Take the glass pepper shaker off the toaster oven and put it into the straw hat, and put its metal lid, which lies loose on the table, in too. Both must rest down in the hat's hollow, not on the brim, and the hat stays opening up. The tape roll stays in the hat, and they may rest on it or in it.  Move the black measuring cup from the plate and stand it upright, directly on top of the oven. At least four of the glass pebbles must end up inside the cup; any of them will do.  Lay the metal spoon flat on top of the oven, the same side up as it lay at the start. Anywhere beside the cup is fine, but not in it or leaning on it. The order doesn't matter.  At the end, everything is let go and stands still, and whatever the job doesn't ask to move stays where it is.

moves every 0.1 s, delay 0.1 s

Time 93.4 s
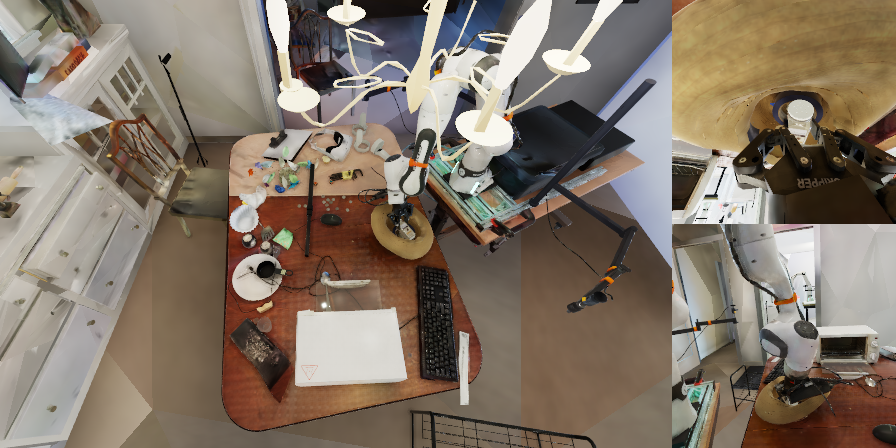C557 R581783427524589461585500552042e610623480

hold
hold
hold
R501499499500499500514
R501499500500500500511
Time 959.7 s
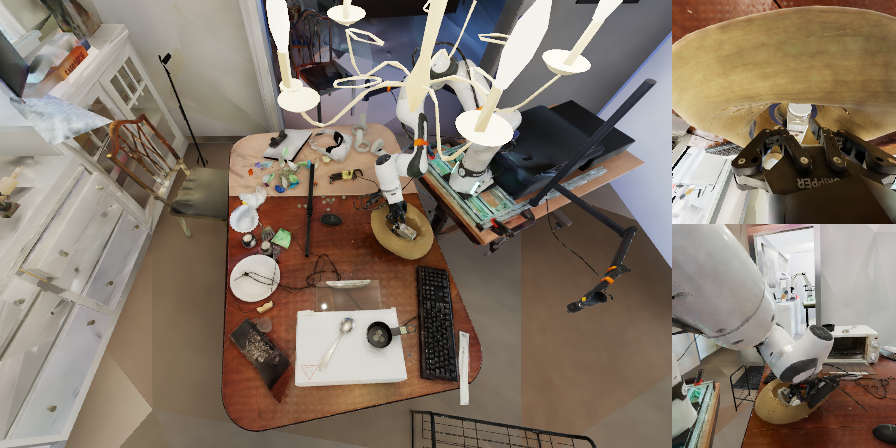C557 R579783429533586462565509576050e605657536

hold
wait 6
R497492504
R494483508
R493466510
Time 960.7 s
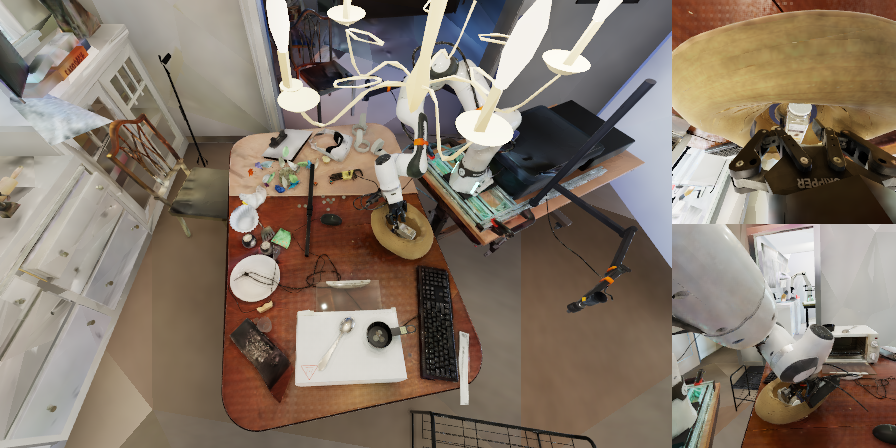C557 R579781429533587462565508576054e606656537

R493452511
R495437514
R499429517
R499430531500498501515
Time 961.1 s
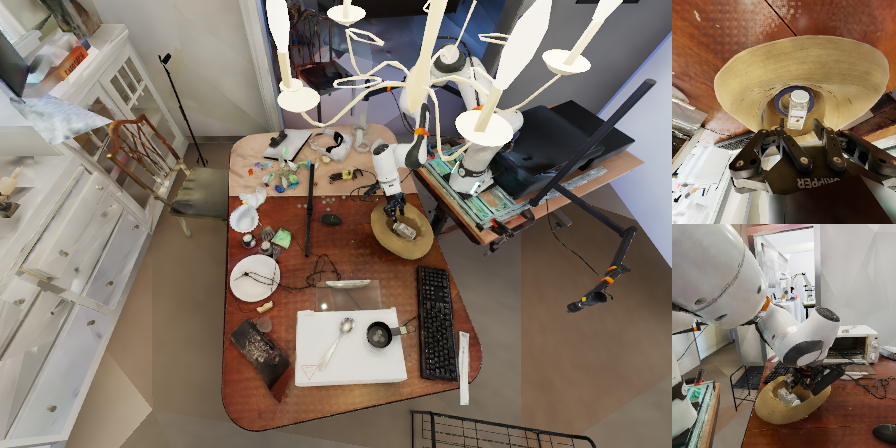C557 R575765431533586462566508574054e614651541

R498436544500498501515
R496444554499499501526
R494449557498499501516e560479518
R495458548498499501519e549485513
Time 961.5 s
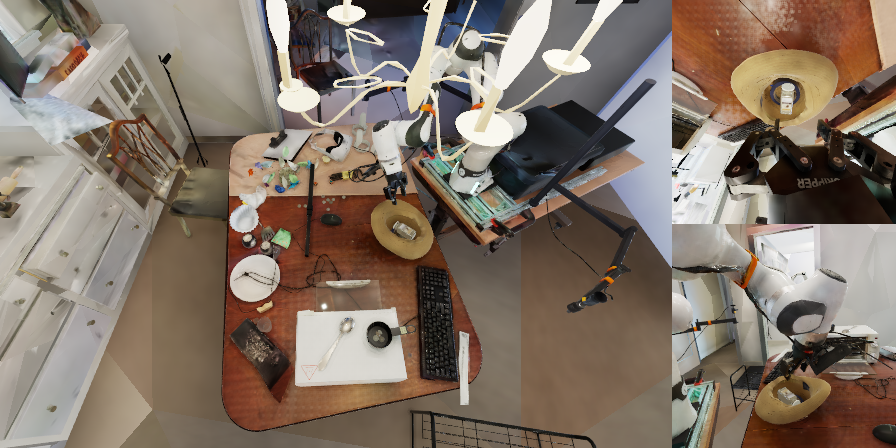C557 R573748443533587463566507575073e628644546

R495466537498498501512
R497480521498498501500
R497489508498498501500
R497494501498498501500
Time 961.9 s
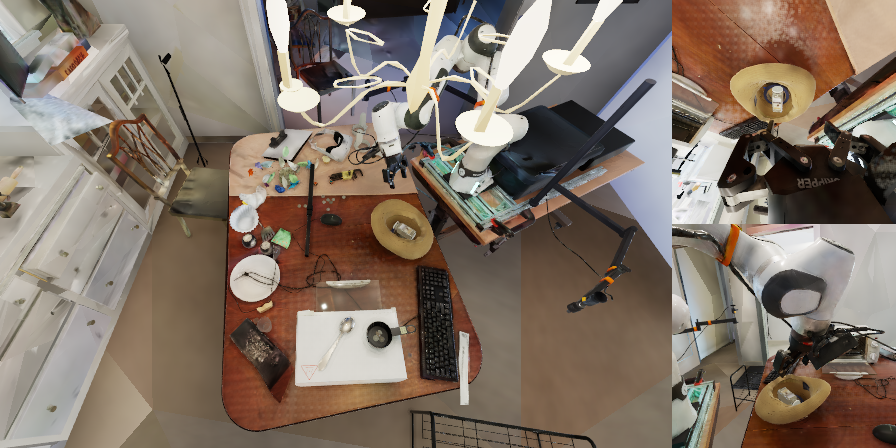C557 R572739455532587463567507574088e639641550

R497496499498498501500
R497496499498498501500
R497496499498498501500
R497497499
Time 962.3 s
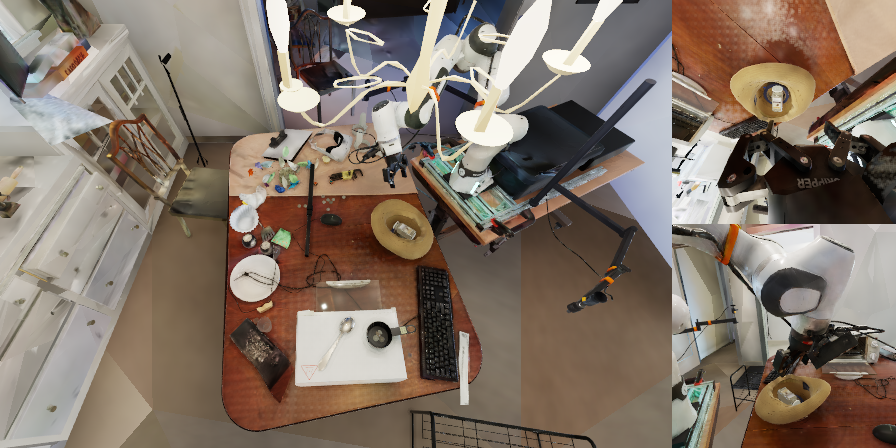C557 R572738455532587463566507575088e640641550

R496498501
R496499501
R497499501
hold
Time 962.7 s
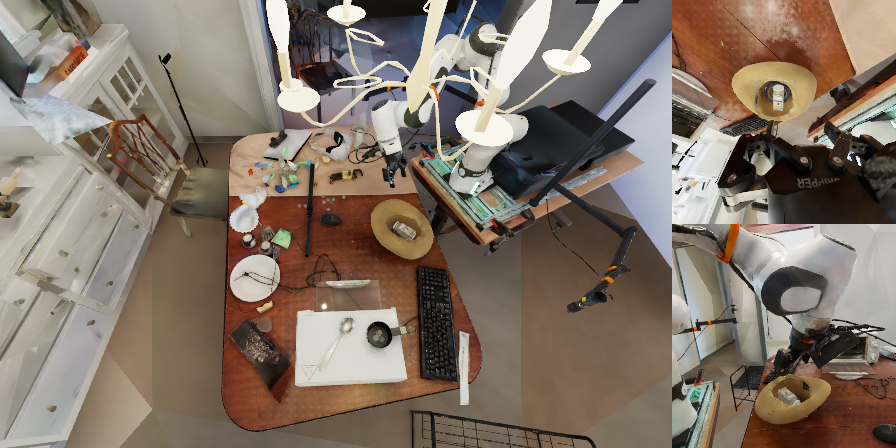C557 R572738455532587462565509575088e640641549

hold
hold
hold
hold
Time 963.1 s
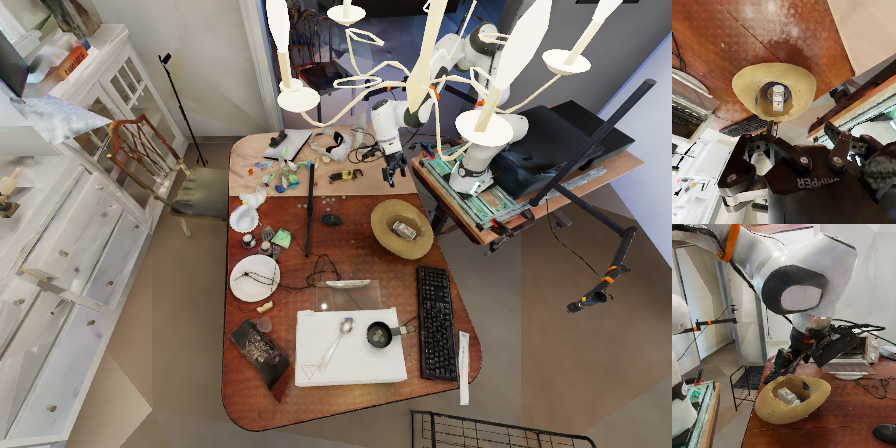C557 R572737455532587463565508576088e640640549

hold
hold
hold
hold
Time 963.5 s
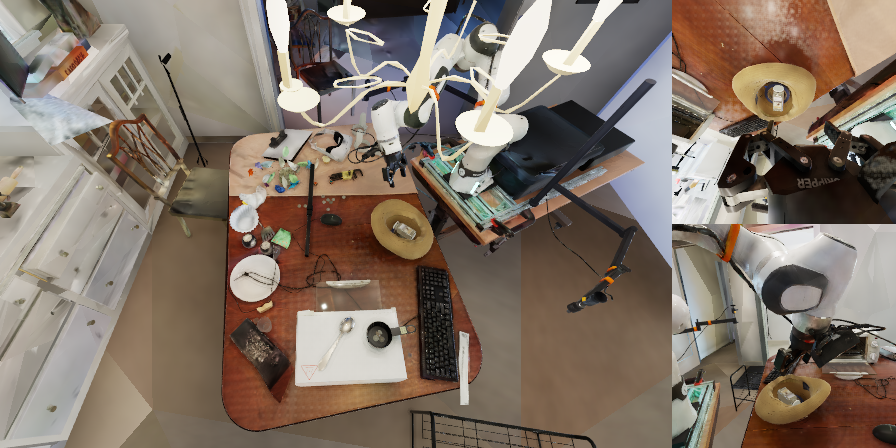C557 R572737455532587463565508576088e640640549

hold
hold
hold
hold
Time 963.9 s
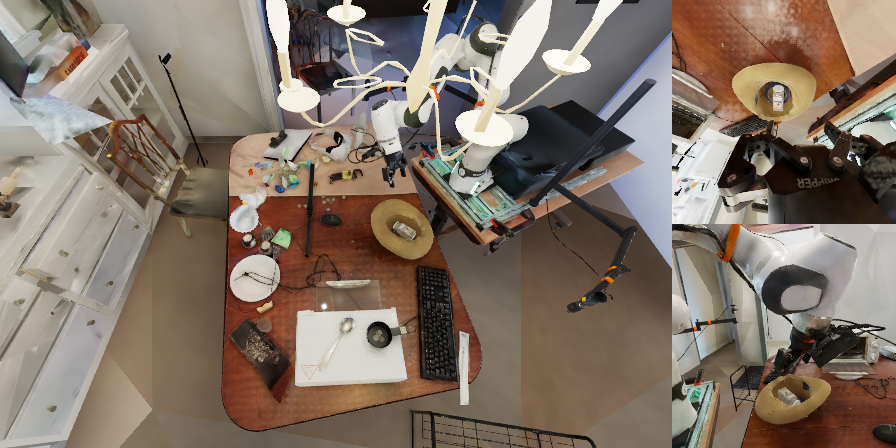C557 R572737455532587463565508575088e640640549

hold
hold
hold
hold
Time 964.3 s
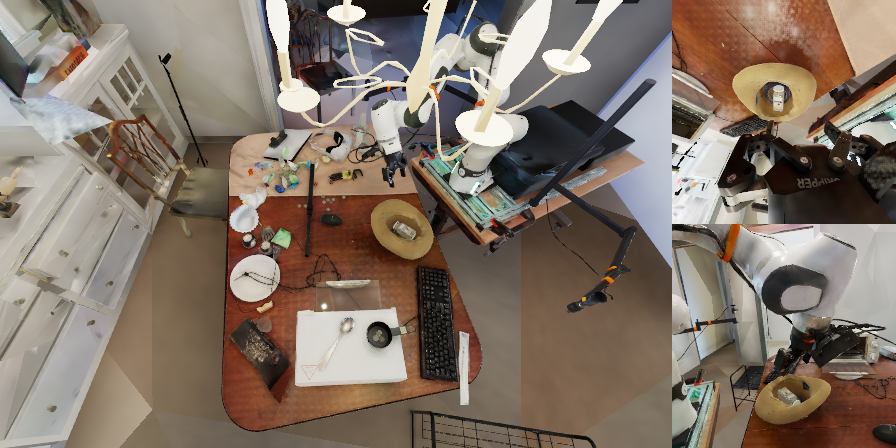C557 R571737455532587462565509575088e640640549

done
